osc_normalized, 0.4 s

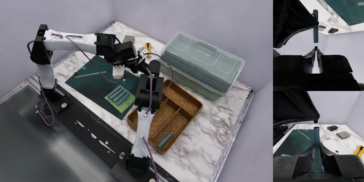R 400 70 137, -4 99 11, 100 4 1, 17. L 385 91 218, 61 25 -75, -57 80 -19, 4. Camera -58 -349 831, 41 32 -85, 62 -79 0

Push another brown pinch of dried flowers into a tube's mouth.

[0.000, 0.000, 0.000, 0.000, 0.000, 0.000, 0.76, 0.003, -0.008, -0.053, 0.000, 0.000, 0.000, 0.99]
